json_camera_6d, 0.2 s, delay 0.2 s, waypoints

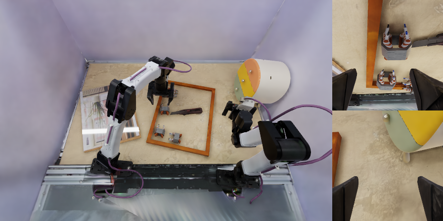R 388 -15 898, 29 -70 65, 96 25 -16, 86. L -30 -47 897, 1 49 87, 100 5 -4, 79. Camera 856, 0 -48 -88
{"right": {"position": [0.388, -0.015, 0.898], "rotation": [0.052, -0.666, -0.744, 0.955, 0.250, -0.157], "gripper": 0.086}, "left": {"position": [-0.030, -0.047, 0.897], "rotation": [0.061, -0.869, 0.492, 0.998, 0.046, -0.043], "gripper": 0.079}}

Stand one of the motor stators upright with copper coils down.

{"right": {"position": [0.388, -0.015, 0.898], "rotation": [0.052, -0.666, -0.744, 0.955, 0.251, -0.157], "gripper": 0.086}, "left": {"position": [-0.018, -0.042, 0.889], "rotation": [0.051, -0.811, 0.583, 0.999, 0.049, -0.019], "gripper": 0.078}}
